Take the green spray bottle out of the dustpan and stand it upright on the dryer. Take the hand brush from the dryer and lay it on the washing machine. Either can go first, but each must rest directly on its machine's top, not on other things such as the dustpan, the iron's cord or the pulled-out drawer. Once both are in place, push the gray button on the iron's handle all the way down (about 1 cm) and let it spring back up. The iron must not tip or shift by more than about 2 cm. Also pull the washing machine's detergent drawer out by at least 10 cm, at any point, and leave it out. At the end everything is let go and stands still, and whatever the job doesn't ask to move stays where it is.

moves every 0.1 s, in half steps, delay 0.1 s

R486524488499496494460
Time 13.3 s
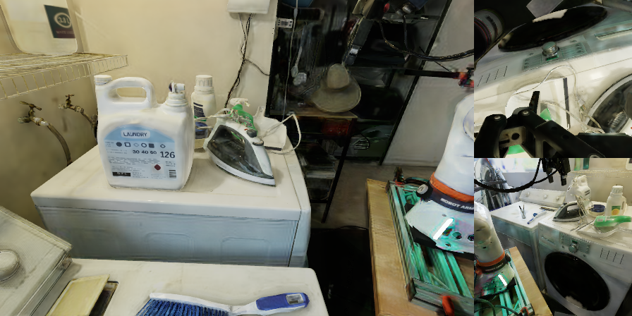C528 R578515426483599504466498406088e691465360

R476548476499492492460
R465570466499488487460
R457584460498488486460
R454588461498488486460
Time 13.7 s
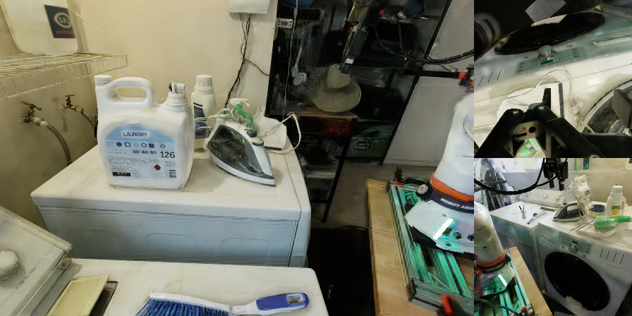C528 R576520423488599503470499405062e689463362

R454586461498488486460
R453584460498490486460
R451582458496490488460
R451580458496490488470
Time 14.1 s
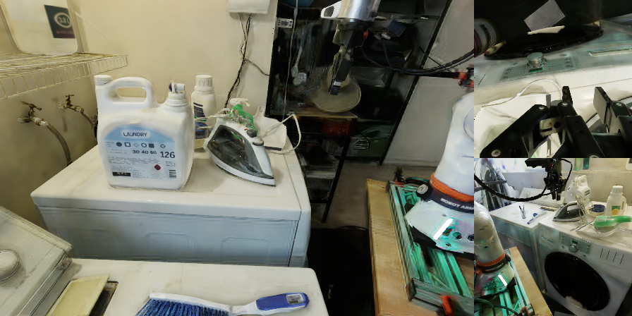C528 R570533417496600502477501403025e682460366

R454582458496490488479
R454582458496490488488
R454582458496490488500
R454582458498490486500
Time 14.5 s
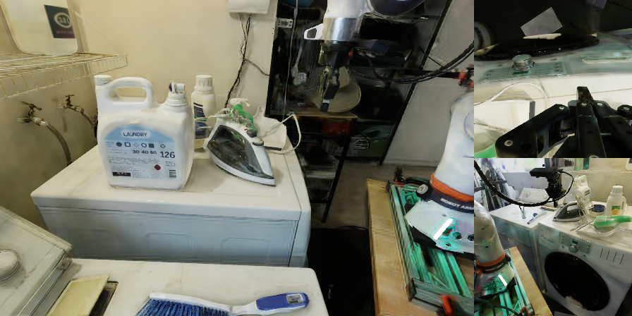C528 R563545411503600500484501401000e673456370

R452584457498492486500
R451582458498492486500
R450582460496492488500
R449580464496492488500
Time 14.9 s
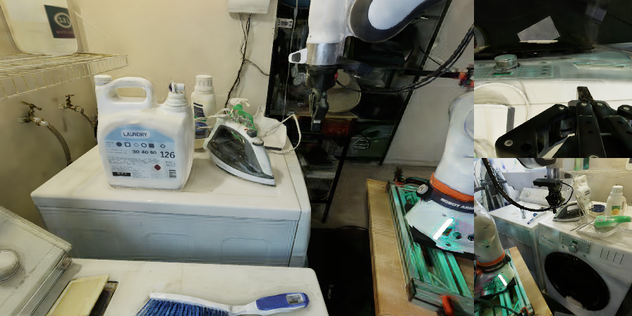C528 R558557405510599500491501400000e662454373

R450580467496492488500
R458584473497496490500
R467584482497498493500
R474578489
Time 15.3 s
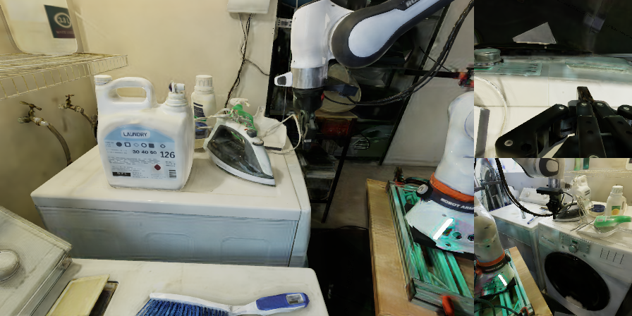C528 R553570400516599500496500400000e649453376

R480564493
R486552495
R491540496
R492532497
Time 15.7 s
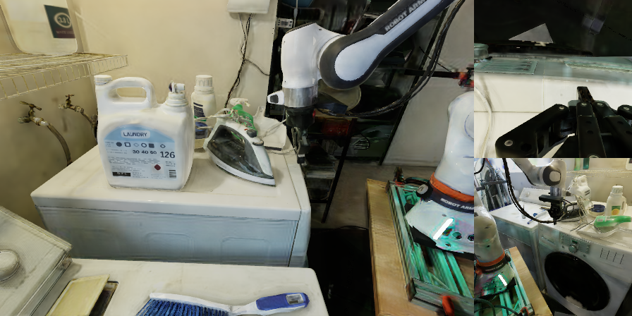C528 R551580399518598499497499400000e641454379

R497528498
R500524497
R501518498
R501516498
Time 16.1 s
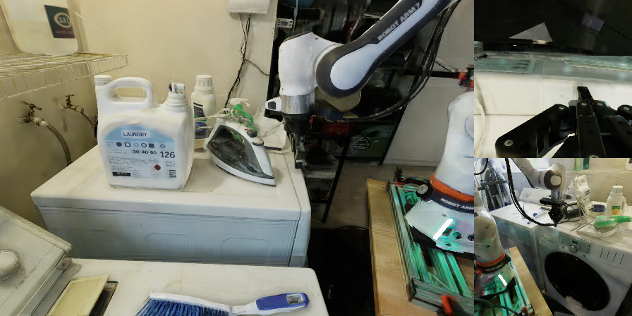C528 R550584399518598498497499400000e637454380

R501514498
R501514498
R501516498
R501512498
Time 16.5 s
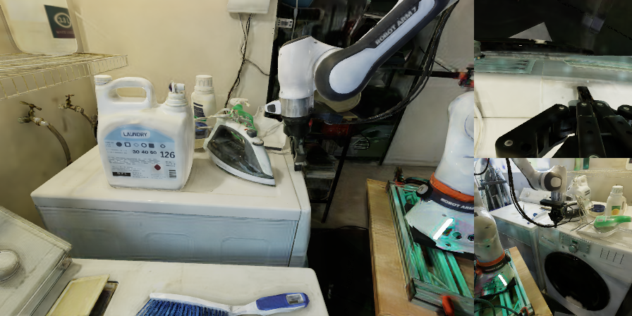C528 R550586399518598498497499400000e636454380

R501512498
R501512498
R501512498
R501512498
R501512498
R501512498
R501512498
R510520497
R518528498
R526536498
R534544497
R541552497
R548560497
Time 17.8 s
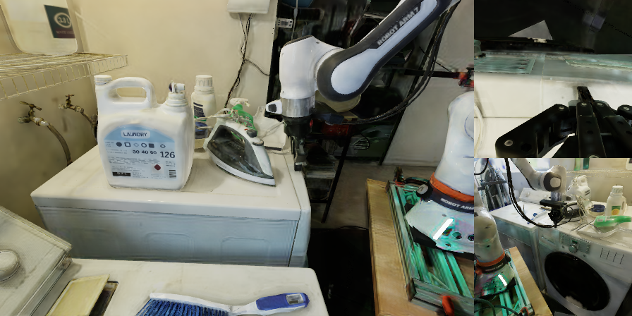C528 R550586399517599499497499400000e637454380

R568560497502502494500
R587562495501502491500
R607562494500502486500
R626560495500502483500
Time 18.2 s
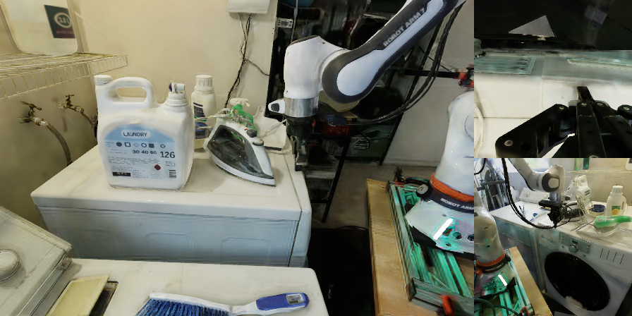C528 R551586399514599499497500400000e640454379

R637560493499502480500
R644560493500502478500
R629560493499500480500
R631560494499500477500
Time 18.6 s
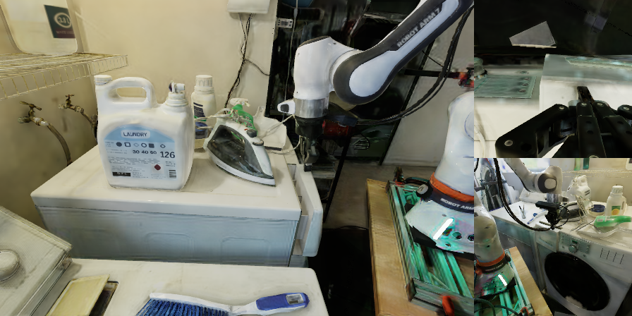C528 R559586399515599500496500400000e645453378

R637560493497500476500
R644560493498500474500
R628560495497500476500
R631560494498500479500
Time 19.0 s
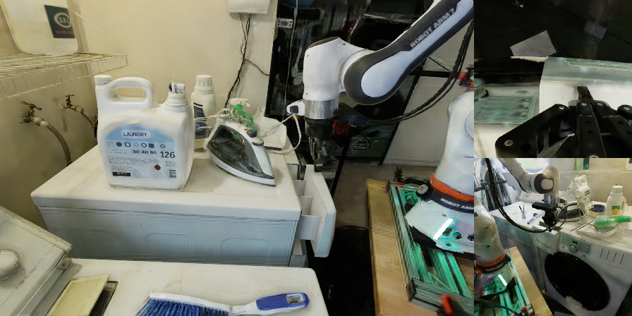C528 R566586399518598500496501400000e650453376

R634560494496500478500
R644560493497498476500
R629560493496498478500
R627558493498498479500
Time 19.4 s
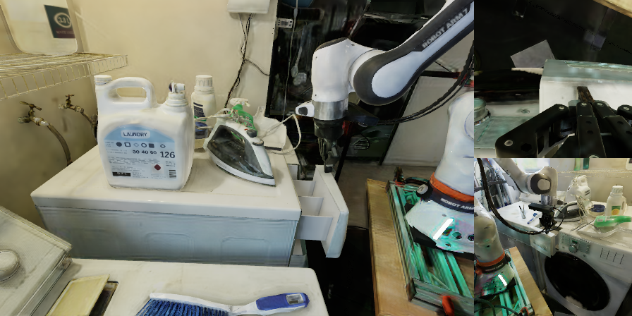C528 R574586398521598500495501400000e656453375

R622554493498498479500
R599540494497498481500
R574524496497498481500
R551510497497498483500
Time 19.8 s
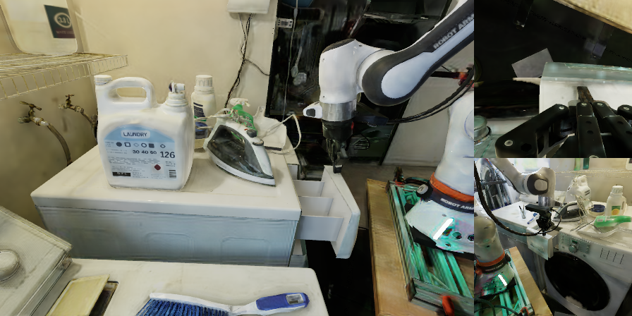C528 R580586398525597500495501400000e660453373

R531496497498498486500
R521452498496498488500
R507408500499496492500
R497412500
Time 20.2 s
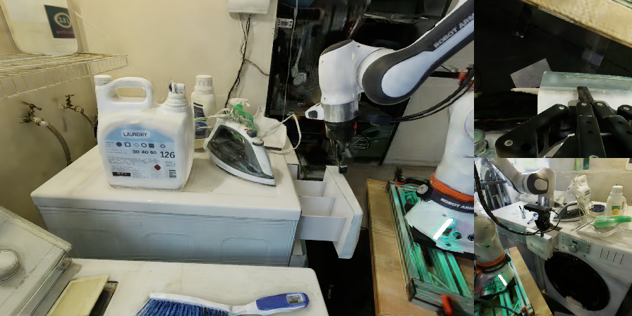C528 R584584398530595499495500400000e661453373

R494430501
R502458501
R508480499
R508488499
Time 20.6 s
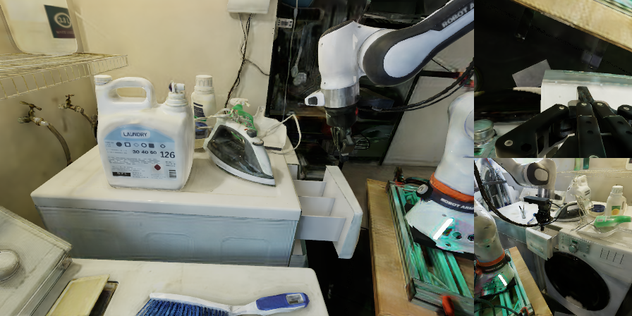C528 R583576398531595499495501400000e665454372

R506490499
R503492500
R502494501
hold
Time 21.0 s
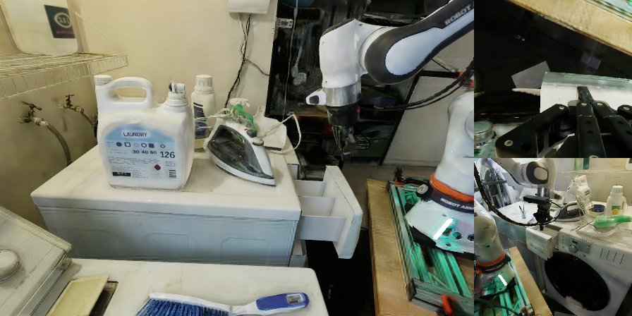C528 R584575398531595499497500400000e666454372

hold
hold
hold
hold
R483502476499500502540
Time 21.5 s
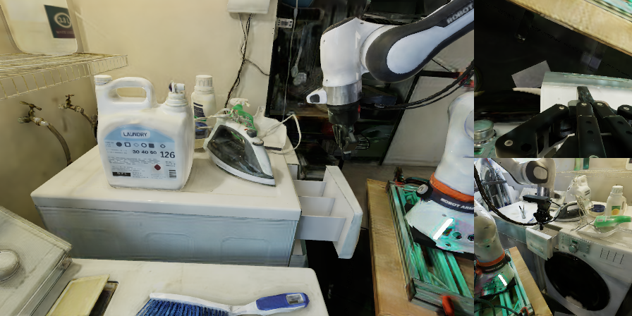C528 R584574398531595499497500400000e666454371

R466502452499498504540
R447502429497496508540
R434502417499496509539
R427504412500498510530
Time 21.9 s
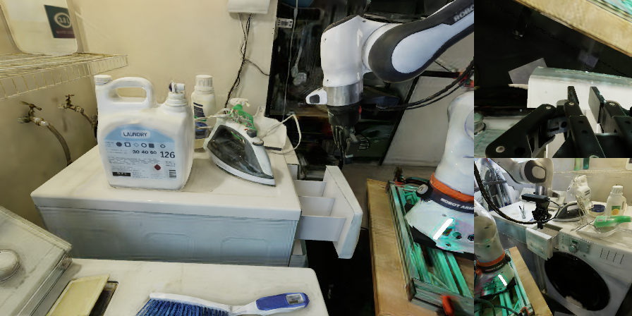C528 R581574392529596499500499400024e666454371

R426508414500500510522
R424510413499500509513
R424512413499502509500
R423512415499502509500
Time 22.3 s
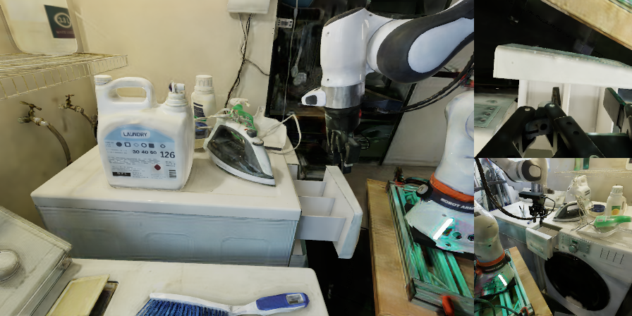C528 R572573380524597501504500400050e663454371

R423512412499502509500
R423512412499502509500
R424512410497502508500
R425512408496500509500
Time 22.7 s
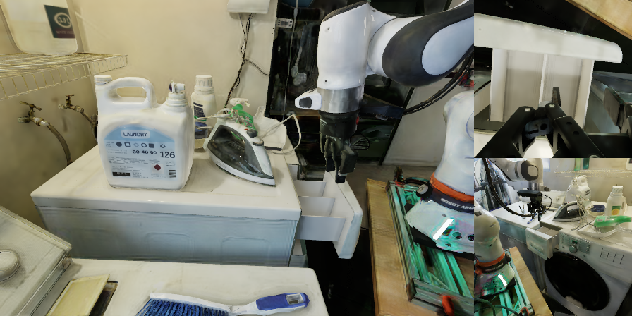C528 R563573368520598502507500400050e658453371

R423512407496500509500
R423512407496502509500
R423514407497502508500
R424516406497502508500
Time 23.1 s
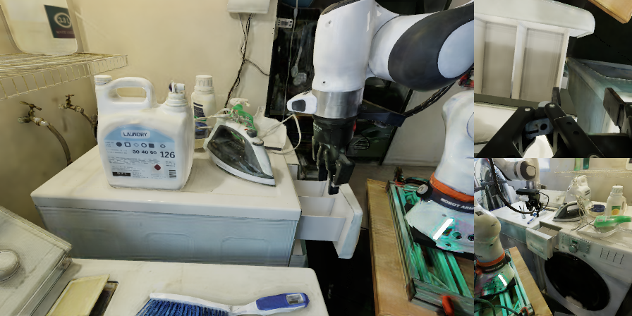C528 R554572357515599501511500401050e651453371

R423516407497502508500
R425520408499500509500
R423524412499500509500
R424528413500500507500
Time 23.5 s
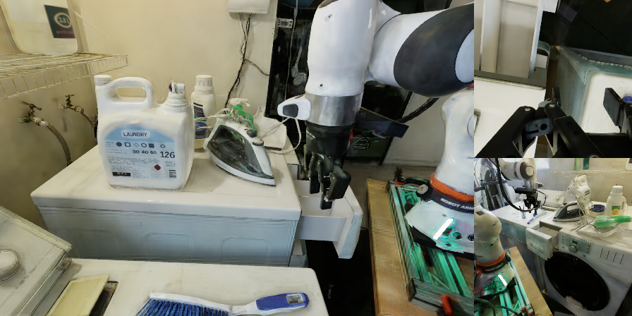C528 R546572344511599500513499401050e643454371

R424534413500500507500
R423538412500500507500
R423542412500502507500
R423546412500502507500
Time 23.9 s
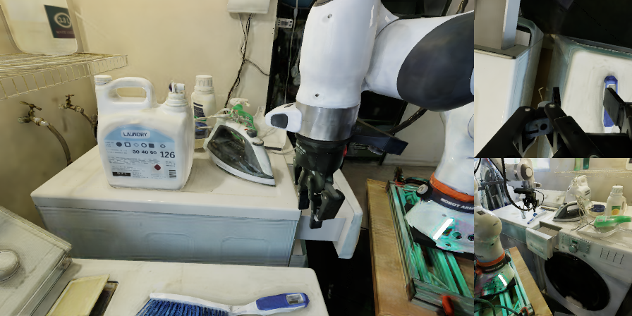C528 R537574332507600500516499401050e634455370

R424550413500502507500
R429552416500502507500
R444546434
R450544443
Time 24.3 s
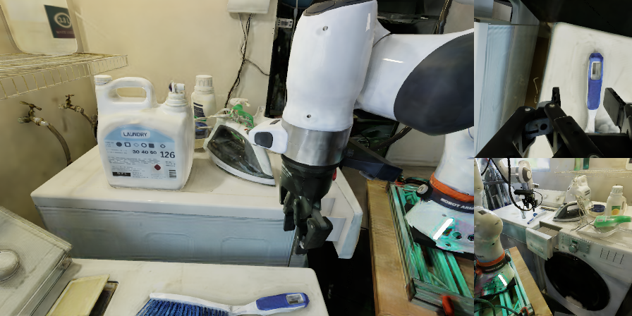C528 R529579322503600501518500402050e623459369

R457540450499504504500
R459538454
R464536458
R468534463499502504500
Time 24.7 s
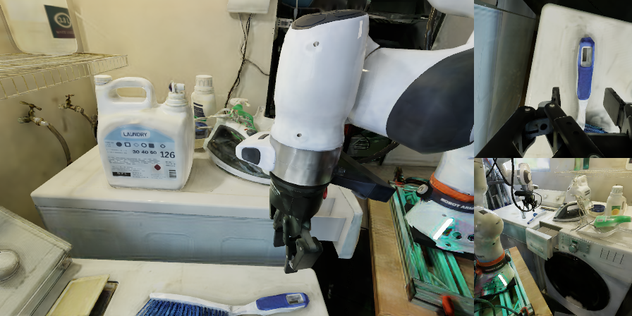C528 R524582316502600500518500402050e616462368

R471532468
R473532472
R477530474
R477530474
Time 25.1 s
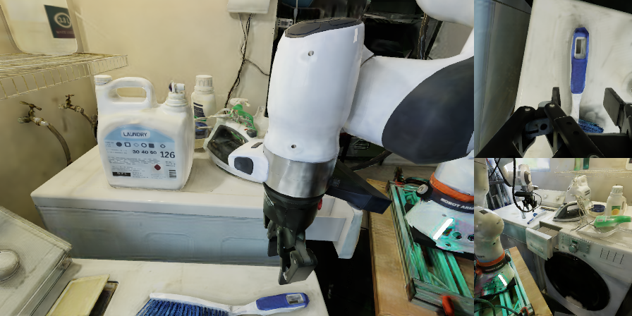C528 R522583312502600500520499402050e613464368

R478530475
R483528479
R485526482
R489524488
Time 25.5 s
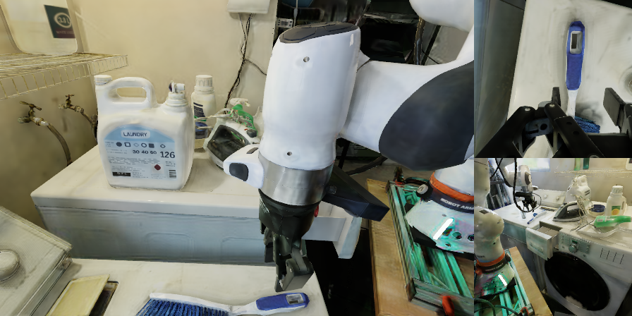C528 R520584310501600499520499402050e610465367

R490522490
R490522493
R490522493
R491520491
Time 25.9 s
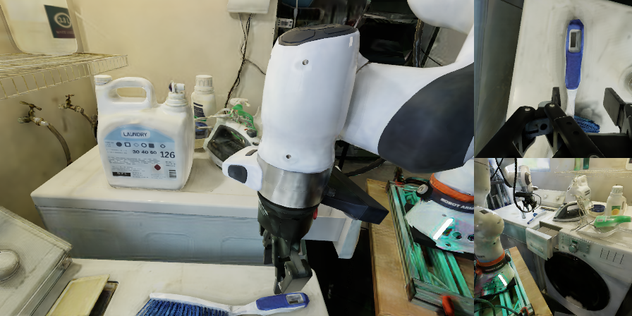C528 R520585310501600500519499402050e610466367

R495514494
R495508497
hold
R499496502
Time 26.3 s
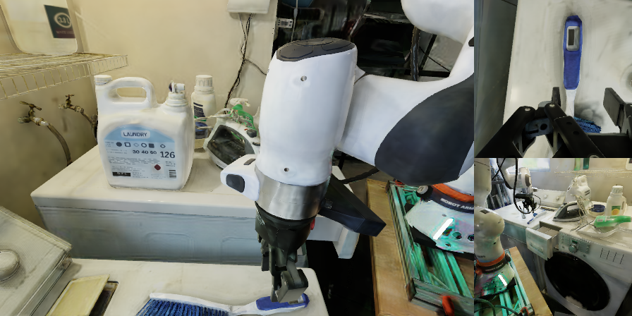C528 R519588309501600500517500402050e608467366

R500494503
R502496501
R503496502
R503498502
R503498502
R503498502
R503498502
R503498502
R503498502
R503498502
R503498502
R503498502
R503498502
R503498502
R505498503
R506500502
R506500502
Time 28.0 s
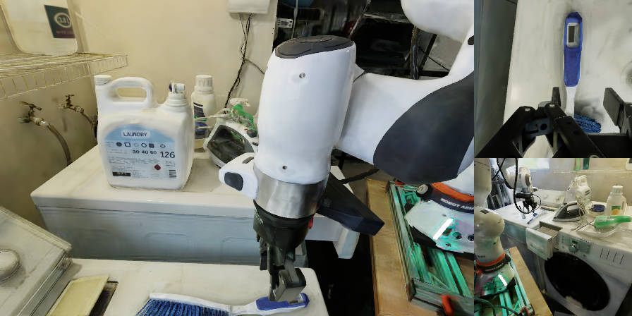C528 R518587309500600500517500401050e608467366

R506500502
R504500501
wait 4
R502530501500498500500
R500554503500496500500
R499572504499494502500
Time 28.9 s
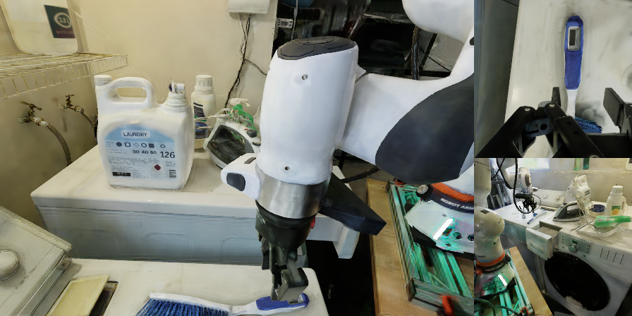C528 R520588309501600501518500402050e608467366

R492572501498494503500
R487568498
R483560496
R483552493
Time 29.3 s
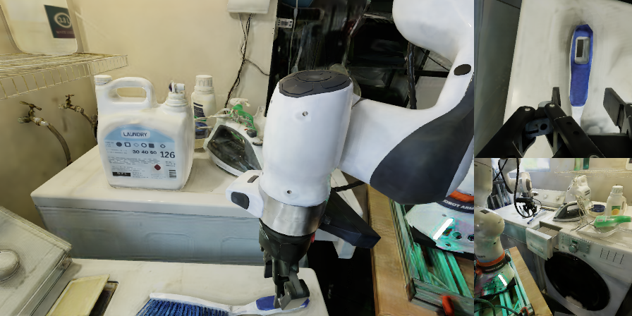C528 R521596311501600501520501402050e605468366

R482544490
R482540490
R484536491
R484536491
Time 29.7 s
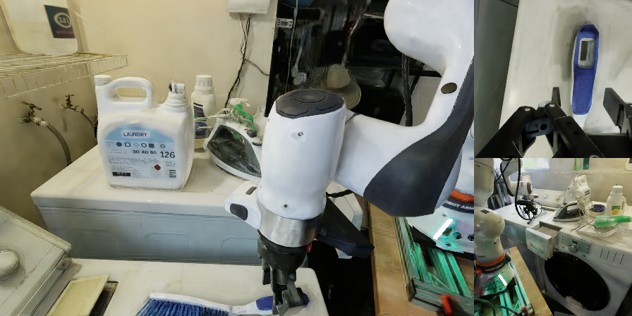C528 R521601311501600501521501402050e603470366

R484536491
R484534491
R484528491
R484522491
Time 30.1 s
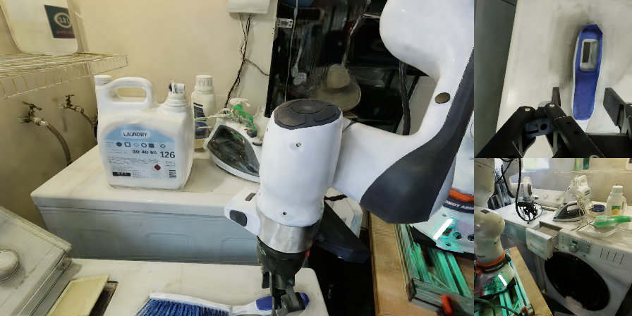C528 R521604311502600501522500402050e602471366

R484518491
R484516491
R486514492
R489512495
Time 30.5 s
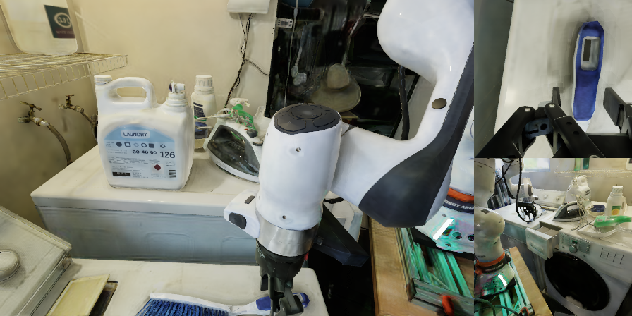C528 R520605310500600500521500402050e601472365

R491506496
R492500497
R494498498
R497496498
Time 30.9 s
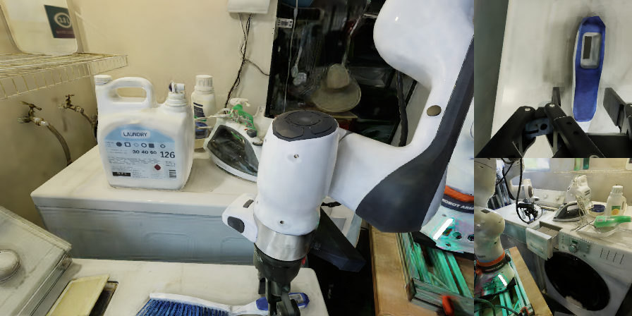C528 R519606310500600500520500402050e600473365

hold
hold
hold
R503500502
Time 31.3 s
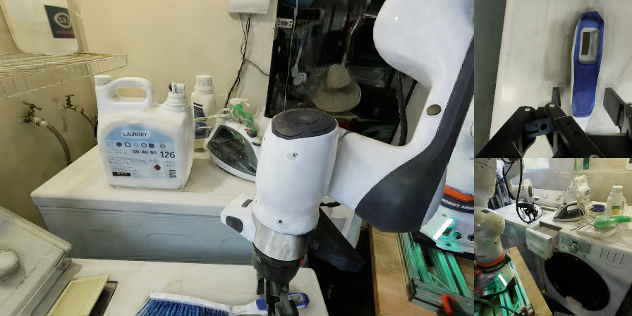C528 R519606309499600500520500402050e600473365

R503500502
R503500502
R503500502
R503500502
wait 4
R500498500500500500460
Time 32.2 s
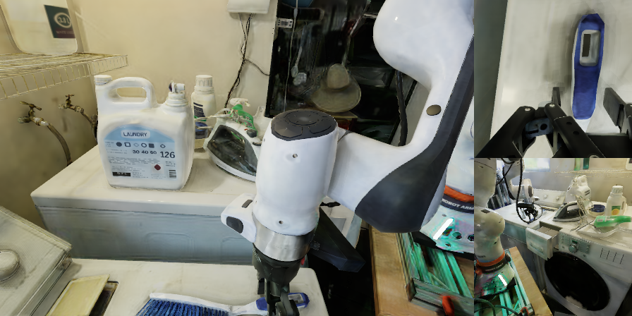C528 R519606310500600500520500402050e600473365

R500498500500500500460
R500498500500500500460
R500498500500500500462
R500498500500500500471
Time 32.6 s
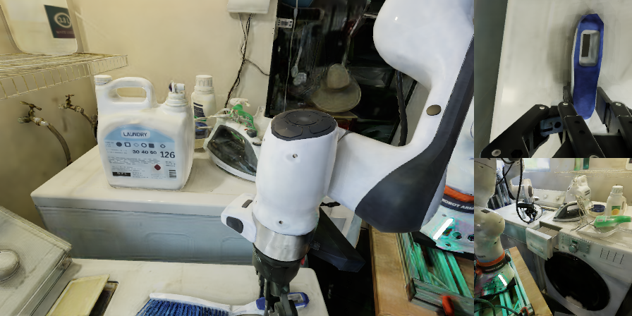C528 R519606310500600500520500402028e600473365

R500498500500500500474
R500498500500500500474
R500498500500500500474
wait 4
R502456511500512500490
R503412519500526500490
R508372535498536499490
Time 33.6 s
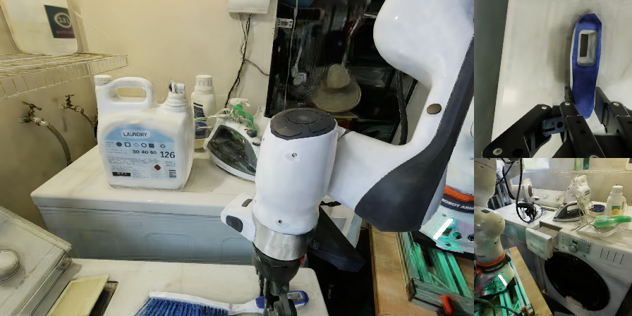C528 R519605310500600500518500402026e601472365

R513346548497544500490
R519340557497546500490
R526346564497548500490
R530396548498534499490
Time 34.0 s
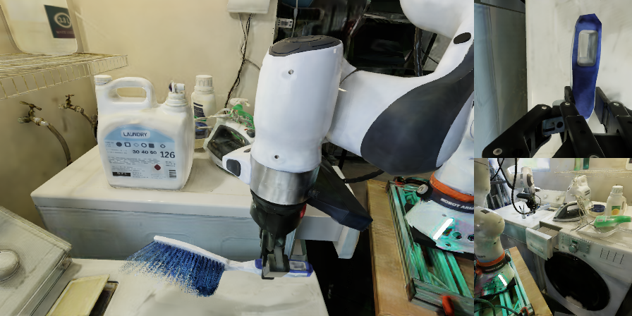C528 R517584316500600501497501400026e611465367

R529444532498520499490
R526486516498510499490
R521508505497506498490
R515512503
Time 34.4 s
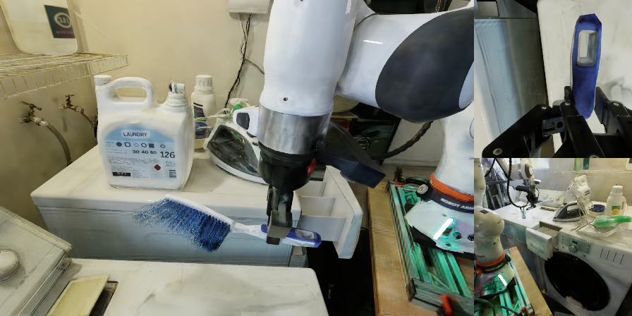C528 R519573321500600502487502401026e619460369

R512508501
R506504502
hold
hold
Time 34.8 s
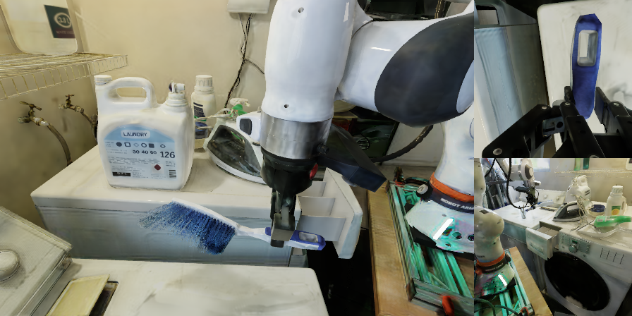C528 R521575321502600501485501401026e619460369

R498496499
R500496497
hold
hold
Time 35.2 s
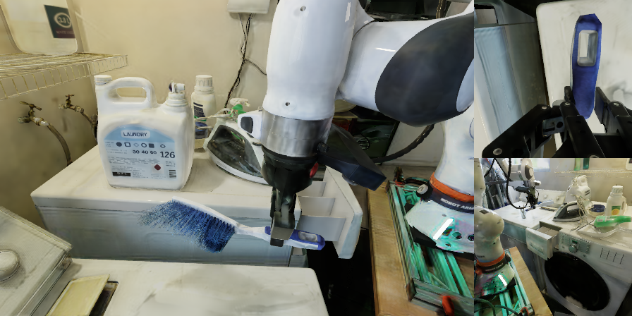C528 R521574321501600500485500401026e620460369

hold
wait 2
R509500529500500500490
R519500557500502500490
R524498573500504500490
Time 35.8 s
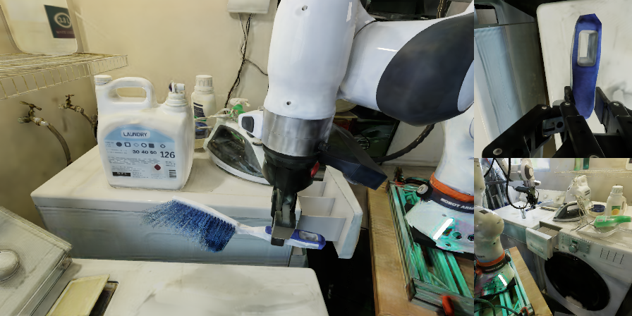C528 R522575322501600500485500401026e621460369

R531494588500506503490
R535492593500506503490
R535492586500506503490
R537492587502506501490
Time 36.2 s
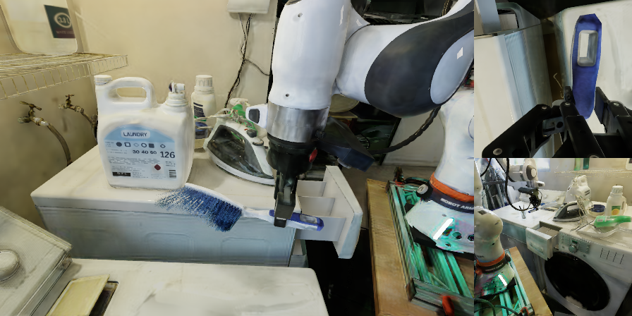C528 R525575334501600499482499402026e626457371

R537492587502506501490
R533492582502506501490
R532492583500506503490
R532492586499506502490
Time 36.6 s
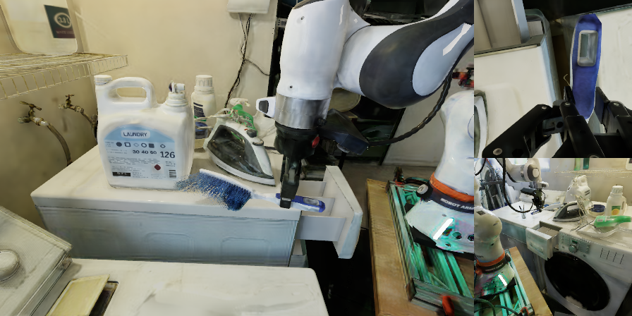C528 R530574347501600500478500402026e633455373

R532492581
R521510568499504502490
R511524551
R504536537500502503490
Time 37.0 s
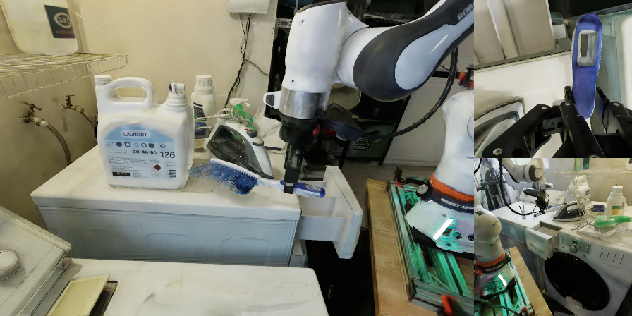C528 R534575359501600500475500403026e638454374

R501538527
R495528518
R492526511
R489524505
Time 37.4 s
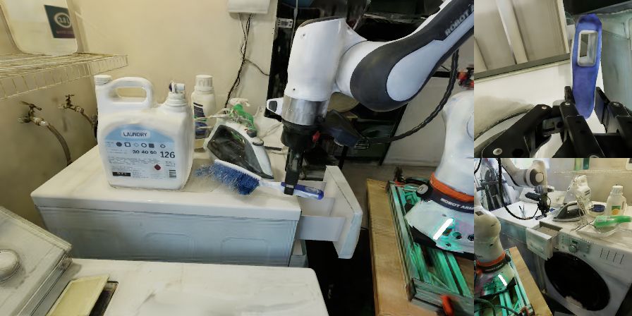C528 R535579363500600500474499404026e638454374

R489526502
R487526501
R487528501
R486522502
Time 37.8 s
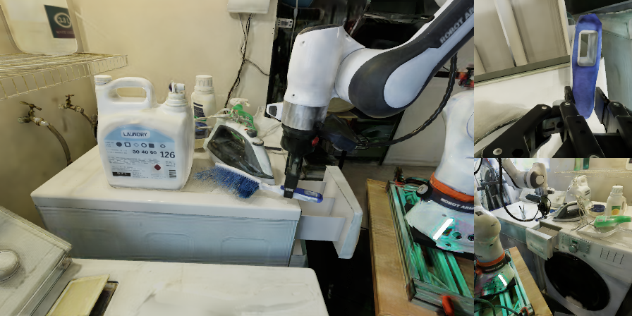C528 R535582363499600499474499404026e637454374

R488520504
R488518504
R488514504
R488512504
